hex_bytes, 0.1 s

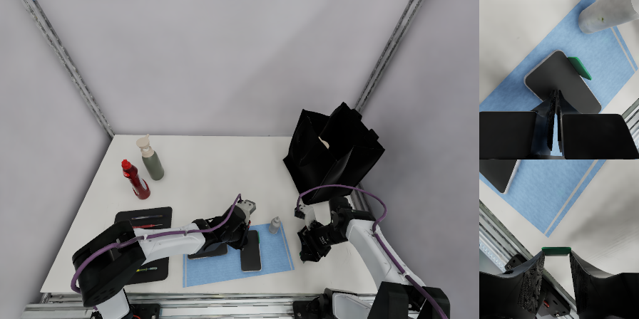R 234 775 220, -53 85 7, 67 36 65, 37. L 38 815 274, 56 75 34, 77 -33 -54, 0. Camera 842, 2 79 62, 100 -2 0

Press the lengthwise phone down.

85979983086988D76EFFF8017FB7FE800800800FFF
